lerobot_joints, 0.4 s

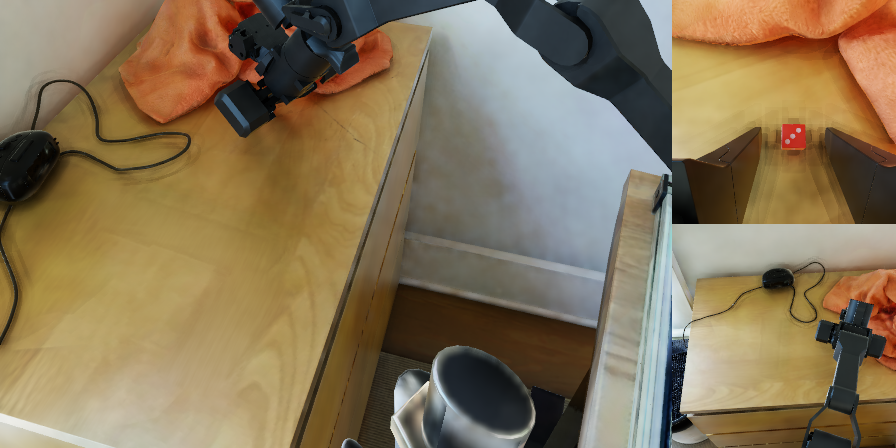R joints -14 148 119 -22 1 0, 618 -153 14, 60 -16 -78, -25 -97 1, 43. Camera 236 430 503, 29 -62 -73, -91 -42 0
{"j1.pos": -13.6, "j2.pos": 148.0, "j3.pos": 119.0, "j4.pos": -22.5, "j5.pos": 0.9, "j6.pos": 0.4, "grip.pos": 50}

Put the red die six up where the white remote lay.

{"j1.pos": -13.6, "j2.pos": 148.1, "j3.pos": 118.6, "j4.pos": -21.9, "j5.pos": 0.7, "j6.pos": 0.4, "grip.pos": 1}
